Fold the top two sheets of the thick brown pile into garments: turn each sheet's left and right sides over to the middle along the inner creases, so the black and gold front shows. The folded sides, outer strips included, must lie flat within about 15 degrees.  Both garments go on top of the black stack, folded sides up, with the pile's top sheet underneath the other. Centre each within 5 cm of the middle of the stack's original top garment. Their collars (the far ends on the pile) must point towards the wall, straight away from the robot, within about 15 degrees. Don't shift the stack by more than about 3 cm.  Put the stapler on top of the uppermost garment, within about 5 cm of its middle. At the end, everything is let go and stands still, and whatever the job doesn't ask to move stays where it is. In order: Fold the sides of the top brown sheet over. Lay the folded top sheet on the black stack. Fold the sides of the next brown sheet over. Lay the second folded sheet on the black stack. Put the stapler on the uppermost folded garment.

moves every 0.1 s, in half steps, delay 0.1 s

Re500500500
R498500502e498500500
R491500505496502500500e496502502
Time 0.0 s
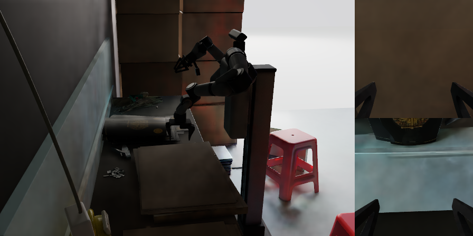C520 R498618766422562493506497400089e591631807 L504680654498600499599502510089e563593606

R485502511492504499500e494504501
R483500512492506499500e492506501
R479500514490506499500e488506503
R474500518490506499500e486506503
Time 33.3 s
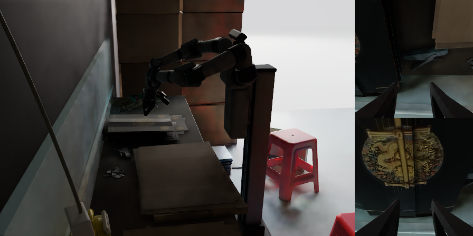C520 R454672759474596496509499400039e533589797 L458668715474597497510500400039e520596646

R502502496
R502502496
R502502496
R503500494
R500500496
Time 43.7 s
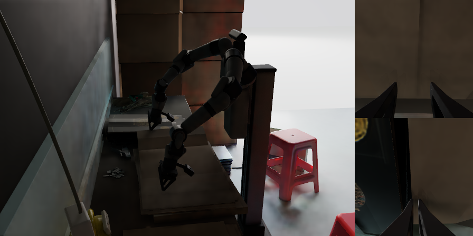C520 R464692722471594516514521403006e518602781 L485703582474596497514500401039e554601608

hold
L498504500500500500487
L498508500500500500487
L500512498500500500493
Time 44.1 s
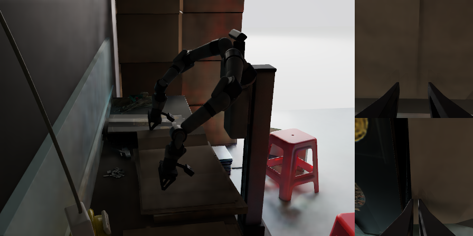C520 R464692722471594516514521403006e518602781 L485703582474596496515500401029e554602608

L498510500
L496510504
L493512505
L496512504
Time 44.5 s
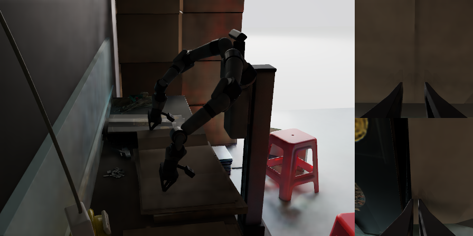C520 R464692722471594516514521403006e518602781 L486705581475597496515500401025e554603608

L496514504
L494514503
L494512503
L495514506e502516496
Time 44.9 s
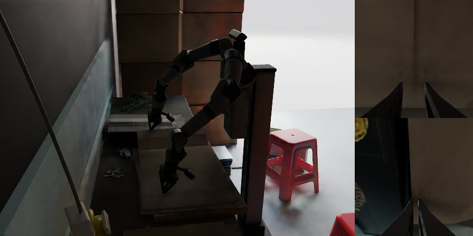C520 R464692722471594516514521403006e518602781 L486707581475597496515500401025e553604608

L494514503e504518496
L501516506
L508518499
L500500500
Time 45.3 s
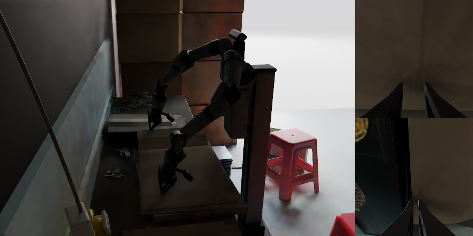C520 R464692722471594516514521403006e518602781 L484709582473596497514501401025e553607608

L500500500
hold
hold
L500500500500500500474
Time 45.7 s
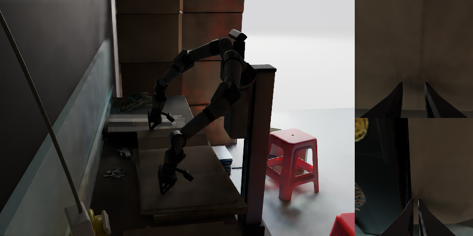C520 R464692722471594516514521403006e518602781 L484709582473596497514501401025e553607608

L500498498500500500474
L498498500500500502488
L498498502500500502495
L498488502496500500495
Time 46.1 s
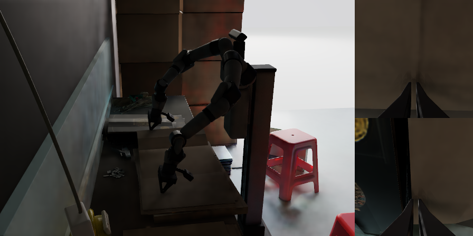C520 R464692722471594516514521403006e518602781 L484709582473596497515501401005e554606608

L497480506492500499495
R503496494 L499456514482500496495
R501492490 L497432516472500495495
R500478478504500502494 L488416523474500500495
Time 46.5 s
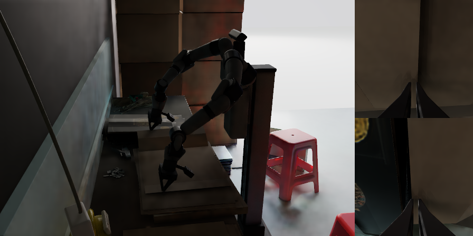C520 R465692722471594516514521403006e518601781 L485705584477596487515490402006e555603607

R502474474 L485426531482502500495
R503478470 L488452521488500501495
R503482468502498500495 L490466523494500501495
R505482466 L493472528496500502495
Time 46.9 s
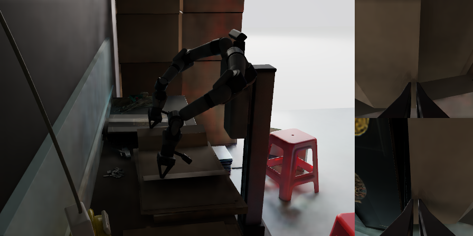C520 R465689720470594519514524404006e518600779 L484694588478594474515477404006e558594607

R506482462502498500494 L491472529498500502495
R505486470 L492476525498502502495
R505488472 L492480523
R504494480 L492486517
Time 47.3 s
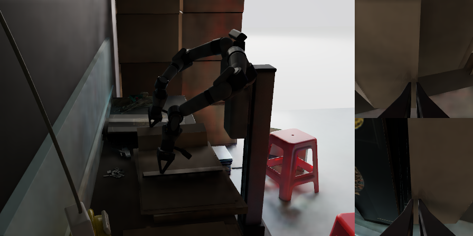C520 R465685716470593521514526404006e516599777 L483691591478593471515474405006e559592607

R504496482502500500494 L493488515500500502495
R504496482 L492488517
R504494478 L492488519500500502495
R504494482 L492490517
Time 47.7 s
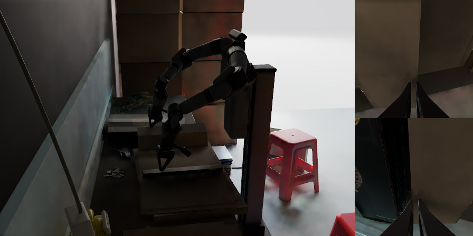C520 R465684713469593521514527405006e516599775 L483689593478593470515473405006e560591607

R503496484502500500494 L492490519500502502495
R503496486 L494490518
R503498488 L495492516
R503500492 L495494510
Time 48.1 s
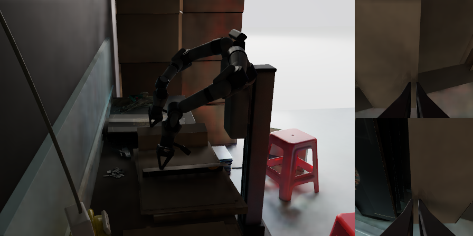C520 R466683711469593522514527405006e515599774 L483688595478593469515472405006e560590607

R503500494 L495496508
R503500494 L495496508
R502500496 L495496508
R502500496 L497496506
R502500496 L498498504
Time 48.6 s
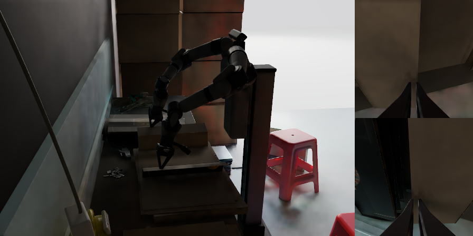C520 R466683711469593522514527405006e515599774 L483688596478593469515472405006e560590607

hold
hold
hold
R501496486496500498540 L497494514504500500540
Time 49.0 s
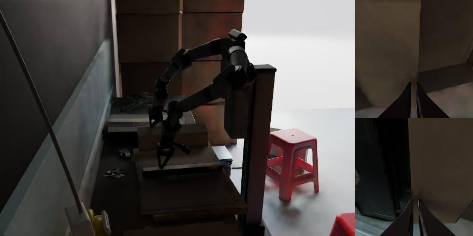C520 R466683710469593522514527405006e515599774 L483688596478593469514472405006e560590607

R502490474492500497540 L494488526506500501540
R504478454484500498540 L492476543514500501540
R507470444478500498537 L491468553522500504538
R509458429470500497524 L490458561528500505524
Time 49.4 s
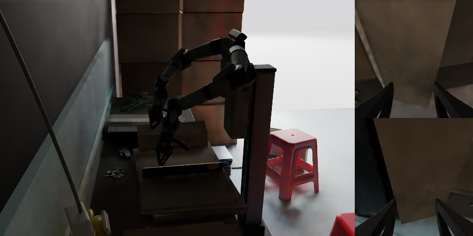C520 R467680705471594516514521403054e514599773 L481685604477595477514480403054e560589608

R509452423466500497511 L491450557530498505511
R509454427474498498500 L489448551522498504500
R510460437486498499500 L489452549514500503500
R514462457494500499500 L501456532
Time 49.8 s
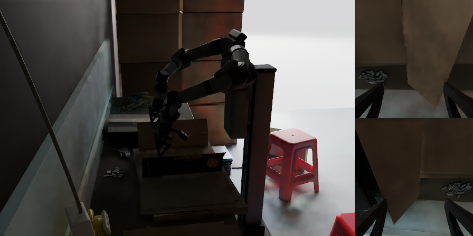C520 R469672692473596500514504401071e514599772 L480678616475597494515498401071e562586608

R516460477 L513458513
R527470509 L539472496
R542482528 L559486490
R553498539 L571500489
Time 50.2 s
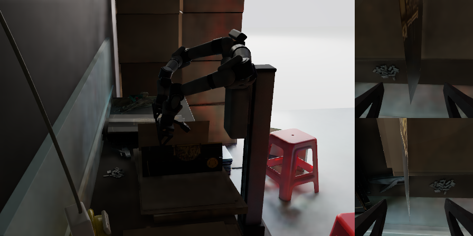C520 R476665685474596495516499401071e514596772 L484671623474596498513501401071e567581608

R553504533 L567498490
R558504524 L565500494
R556506519 L565502494
R554508519 L563506494
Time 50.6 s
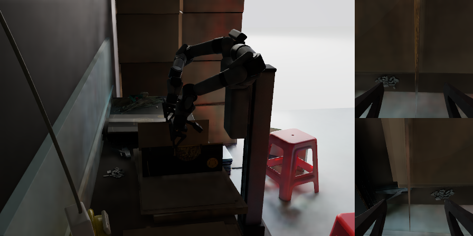C520 R489666689475597495515499401071e518594778 L498672624475597498513501401071e578577608

R548508519 L555506493
R529504515 L537504491
R517510514 L525510490
R513516511 L519516492
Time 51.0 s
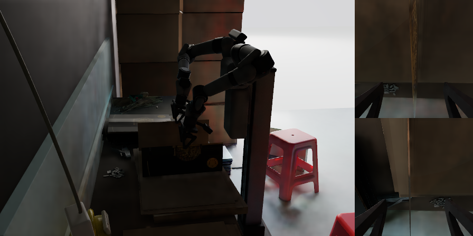C520 R499668691475597495515499401071e520593781 L508674625474597497514501401071e585575609

R519520510 L523520494
R511514507 L521518494
R509514507 L519516494
R507512507 L519516494
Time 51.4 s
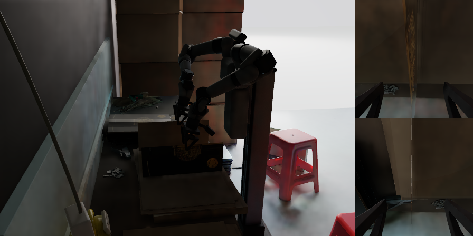C520 R502671692474597496515500401071e520594781 L510676625473596496514500401071e587574609

R506512505 L515516495
R504510504 L515516495
R506512505 L515516495
R506510503 L515516495
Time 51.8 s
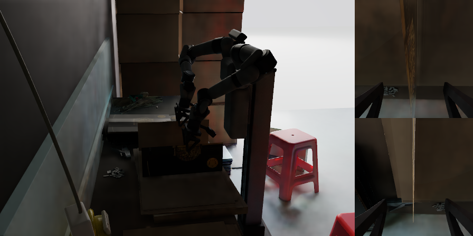C520 R503673693474596497515501401071e520595782 L511677625473596496514500401071e588574609

R506510503e502490498 L513512493
R500504500e502486498 L511510495
R496498500 L511508495
R492496497 L511508495
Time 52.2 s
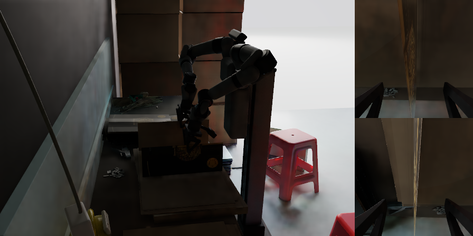C520 R505675694475597497515501401071e520594781 L512678625473596496514500401071e588575609

R494498497 L509508493
R494498497 L509508493
R494498497 L507506495
R494498499 L502502496
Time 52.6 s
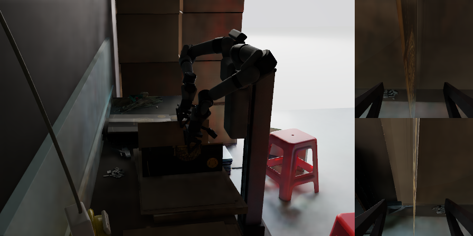C520 R505675693474597497515501401071e520594781 L513679625473596497514500401071e588575609

R496498500
hold
hold
R498500500498500500460 L500500498500498500460
R498500500498500500460 L500500498500498500460
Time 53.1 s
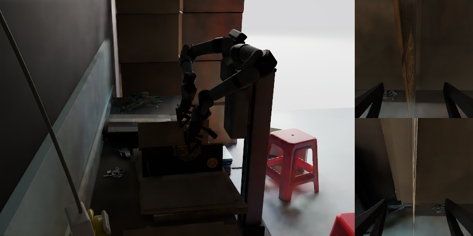C520 R505674693474596496515500401064e520594781 L513679625474596496514500401064e588575609

R500500502500500500460 L500500498498500500460
R500502504502500500463 L500500500498500500463
R502500504500500500479 L500500500500500500479
R500500502
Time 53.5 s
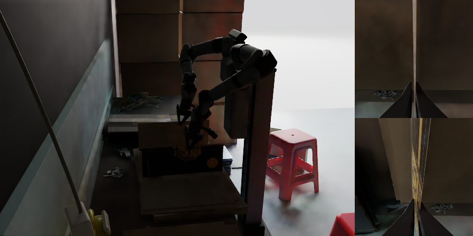C520 R505674693474596496515499401003e520594781 L513679624474596496514500401002e588575609

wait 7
R502498500 L500498502
R500496500 L500496502
R491478515 L491476513
R483460529 L483458527
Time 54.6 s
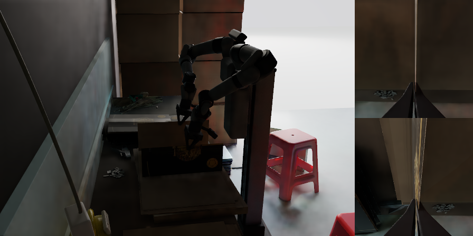C520 R504674694474597496515500401001e522593782 L513679625474597496515500401001e588575609

R465438551 L465438551
R455430568 L449426568
R448428581502504502499e568428543 L442424581498504504499
R452432584e569434535 L444426583498506504499
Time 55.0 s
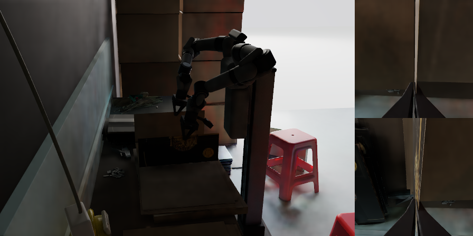C520 R499664702474597495516499401001e528585789 L509670633475597496517500401001e587574609

R457446574 L449440574498504504499
R462462567 L452454566498504504499
R475480548 L467472549
R473486548500504500499 L465480551
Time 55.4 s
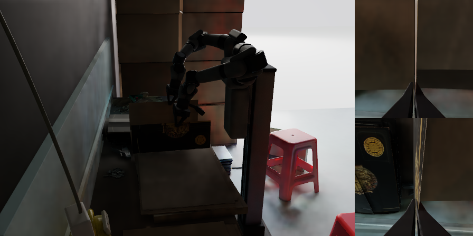C520 R491653718474597496515500401001e540576795 L500659649476597497515500401001e578574609

R469492555 L461486557
R464496567 L455488568500504504499
R466498567 L458490566
R466500567 L460492565
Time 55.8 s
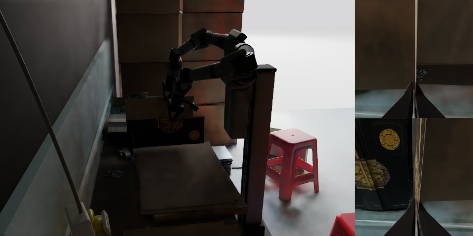C520 R484651729474597496514500401002e544574798 L493658660475597497514500401001e568576610

R468502565 L460492566
R468502565500504500499 L461494569500504500499
R470502565 L463498569
R468502565 L463498569
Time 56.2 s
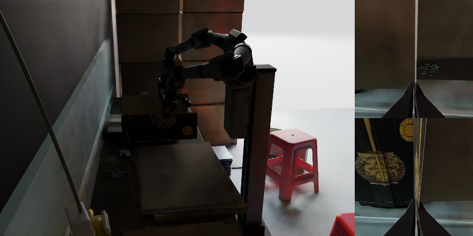C520 R477651741474596496513500401002e547574800 L485657672474596497513500401001e556579613

R468502565 L465500569
R468502563 L465498569500502500499
R470502565 L465498569
R470502565 L465498569500504500499
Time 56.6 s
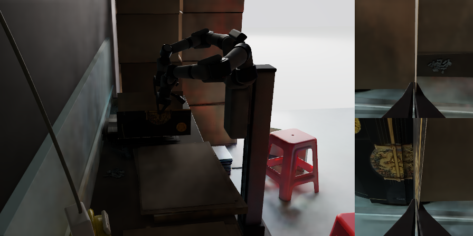C520 R470651754473596496512500401001e548575801 L477656685474596497512500401001e544583619

R470502565502502498499 L467498571
R470504563 L467500571
R470506561 L467498573
R471510555 L469498573
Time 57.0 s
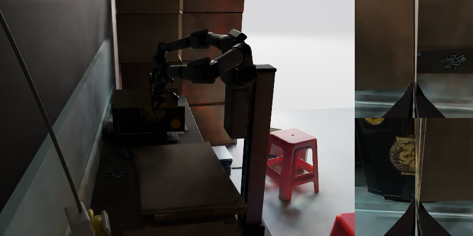C520 R464650768473596498511501401001e546577801 L470656697473596497511500401001e533587627

R473512550500502498499 L471500572
R475516548 L473502572
R475516550 L473502574500504500499
R475516552 L473500574
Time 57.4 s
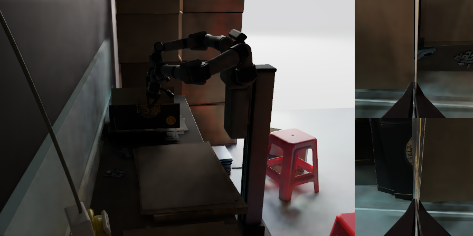C520 R458651779474596498510501401001e543580802 L463657710474596497511500401001e525591638

R475516550 L475502572
R478518542 L477502568
R481518534 L482502559e480500560
R486516525 L486502547e487494551
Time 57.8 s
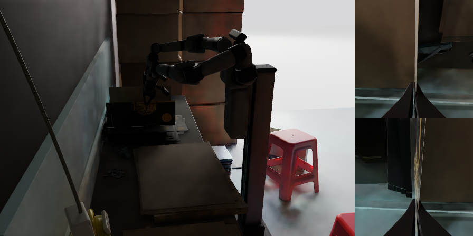C520 R453653790473596498510501400001e540584802 L458658723474596498510500401001e519594649

R489518513 L488502537
R493522505498500500499 L493500531
R494522503 L493500528
R496520504 L494502522
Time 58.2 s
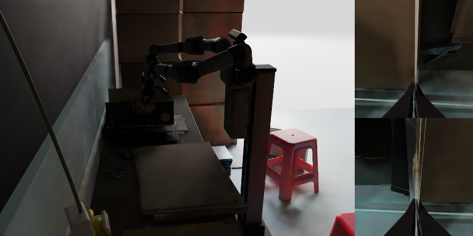C520 R451656793474596498510500400001e538586802 L456659730475597498510500401001e517595656

R496516502 L494500518
R496510500 L497500512
R498512498 L499502510
R498516496 L499504510
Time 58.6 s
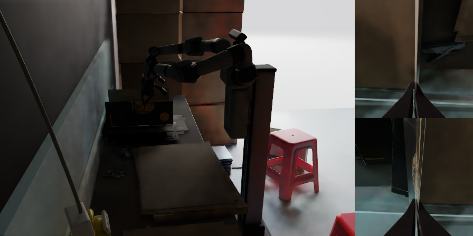C520 R451658794474596498510500400001e538587802 L455660732474596497510500401001e516595659

R499518494 L499506512e499494514
R499518494 L501508512e499494514
R498514496 L501502506
R496508496 L499492506
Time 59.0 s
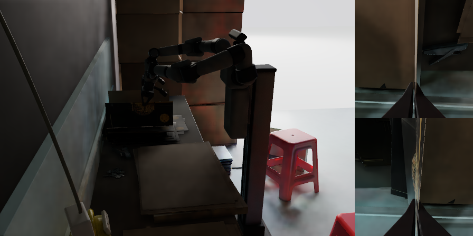C520 R451660794474597497509500400001e537588802 L455662733474597497510500400001e516596661

R496504496 L499492506
R496504496 L499492506
R496504496 L499492506
R496504496 L499492506
R498504496 L501492506
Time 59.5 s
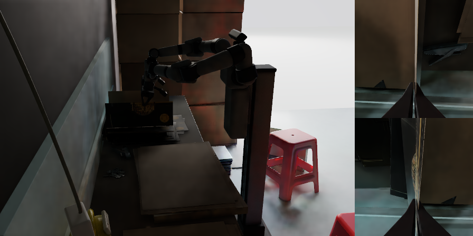C520 R451660793474596497509499400001e537588802 L455662733474597497510500401001e516596661

L502496504
hold
hold
hold
R500500500500500500539 L500500502498502500539
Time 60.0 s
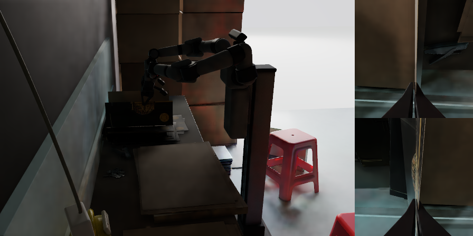C520 R450661793474596497510499400001e537589802 L455661734474596497510500401001e516595661

R500500500500502500539 L500500500498502500539
R500500500500500500529 L500500498500500500529
R500500500500500500509 L497500494500498500509
L499502494
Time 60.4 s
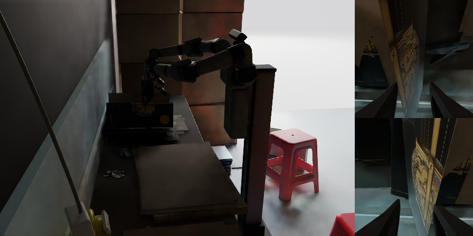C520 R450661794474596498509500400038e537589802 L455661735474596498509500400038e516595662

L499502494
L498500496
L499506510
L500512524
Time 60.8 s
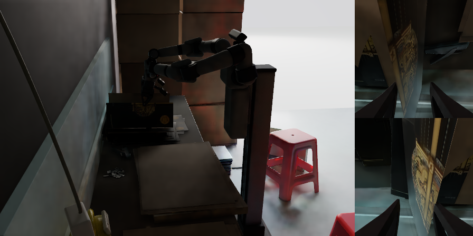C520 R450661794474596498509500400039e537589802 L455661734474596498509500400038e516595662

L499524548
L502534566
L505546573
L505548571
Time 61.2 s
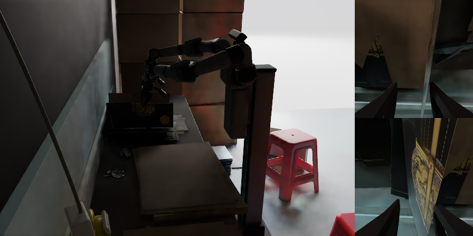C520 R450661794474596498509500400039e537589802 L453665742473596496510499401038e515598670

L504552567
L506554563
L508540561
L508524559
